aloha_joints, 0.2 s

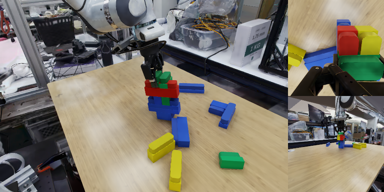R joints 3 11 7 -122 -17 138 80, 590 73 168, 13 -16 -98, 84 53 3, 63. Camera 233 -405 494, 43 71 -55, 83 -55 -6
[0.053, 0.199, 0.124, -2.122, -0.305, 2.414, 1.397, 0.71]

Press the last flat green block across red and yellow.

[0.067, 0.162, 0.105, -2.141, -0.337, 2.413, 1.440, 0.56]
